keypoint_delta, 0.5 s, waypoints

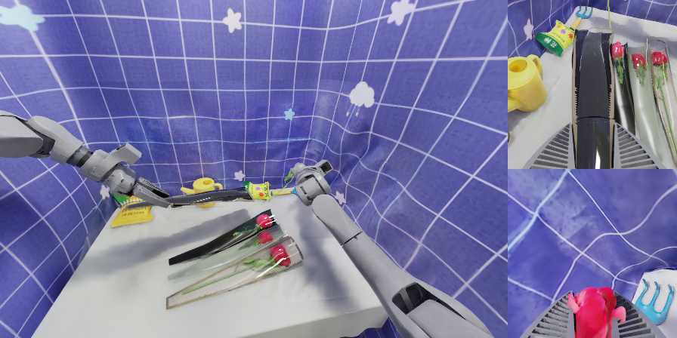R 218 438 735, 15 36 92, 57 73 -38, 42. L -308 416 501, 60 77 23, 43 -7 -90, 47. Base. Camera 619, 0 51 86, 100 0 0

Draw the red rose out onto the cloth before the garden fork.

R501478501495504498506484506 L512518500482502543519495466 B500500500
